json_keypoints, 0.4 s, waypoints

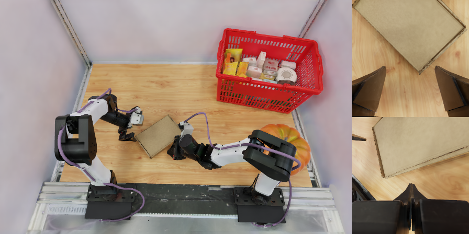R 182 69 42, 48 66 -58, 32 -75 -58, 0. L 271 221 67, -2 -72 -70, -99 9 -6, 90. Camera -164 17 952, 50 3 -87, 3 -100 -2
{"right": {"points": [123.7, -9.9, 111.8, 178.3, 76.4, 48.0, 184.8, 61.4, 36.4]}, "left": {"points": [273.4, 307.1, 150.5, 215.9, 225.8, 63.8, 325.6, 216.3, 70.0]}}

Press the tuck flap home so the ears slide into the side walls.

{"right": {"points": [124.5, -7.1, 112.9, 179.6, 79.6, 50.1, 186.1, 64.7, 38.4]}, "left": {"points": [264.4, 297.8, 107.1, 202.1, 219.3, 20.9, 312.6, 211.0, 19.8]}}
